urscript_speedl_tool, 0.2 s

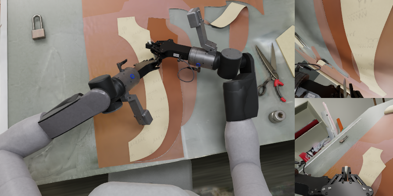R 0 730 381, -91 23 34, 41 53 75, 7. L 18 755 339, 49 59 64, -82 57 10, 24. Camera 851, -1 96 27, 100 1 0

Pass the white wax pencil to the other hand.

speedl(in_tool([0.004, 0.006, 0.001, -0.02, 0.00, 0.00]), a=5) # right
rq_move(255) # right
speedl(in_tool([-0.002, 0.000, 0.002, -0.01, -0.01, -0.01]), a=5) # left
rq_move(155) # left
